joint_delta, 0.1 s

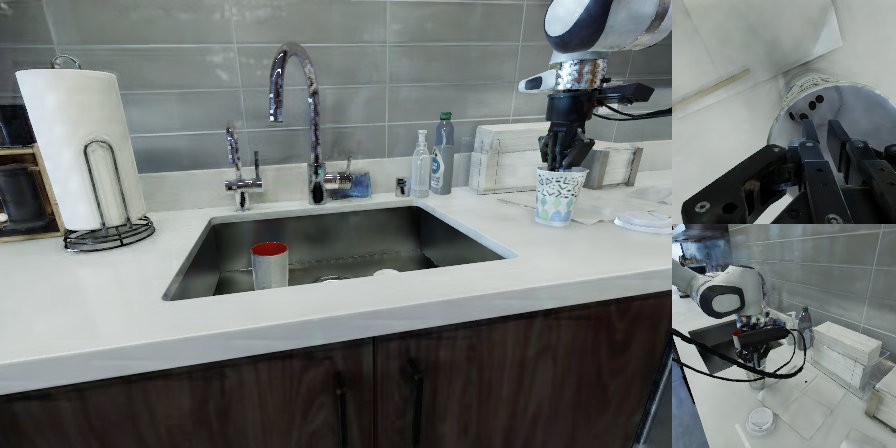R joints -10 2 -8 -129 1 132 -81, 498 -164 89, -1 0 -100, -88 48 1, 15. Camera 123 531 231, 85 -43 -32, -46 -89 -4

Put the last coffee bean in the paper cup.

R504488496492495495503501
